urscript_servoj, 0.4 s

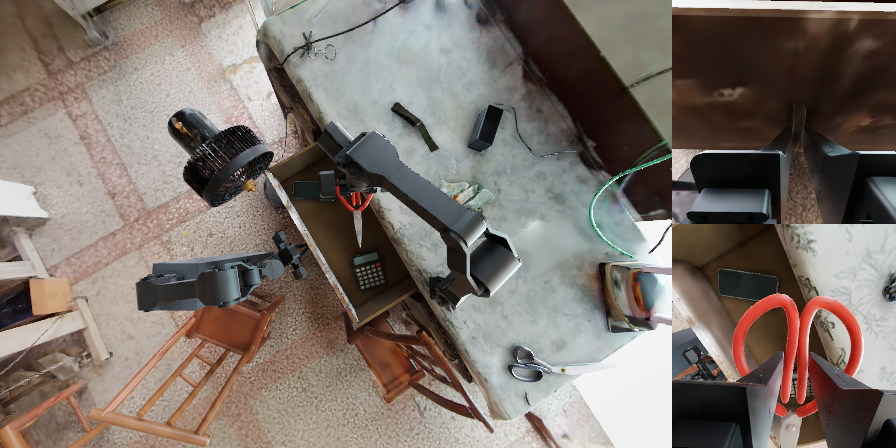R joints 44 115 95 -69 1 38, 284 -136 331, 3 -1 -100, 10 -100 1, 18. L joints -80 155 37 83 -17 -12, 118 27 90, 43 -72 -54, -85 -52 1, 6. Camera 133 -78 937, 8 -1 -100, 1 -100 1
servoj([0.7612, 2.0147, 1.6657, -1.2045, 0.0251, 0.6600]) # right
rq_move(202) # right
servoj([-1.3927, 2.6987, 0.6438, 1.4511, -0.3054, -0.2171]) # left
rq_move(236) # left

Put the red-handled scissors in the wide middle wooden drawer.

servoj([0.9663, 1.9009, 1.4564, -1.0938, 0.0182, 0.0690]) # right
rq_move(255) # right
servoj([-1.3903, 2.6995, 0.6415, 1.4447, -0.3023, -0.2161]) # left
rq_move(255) # left
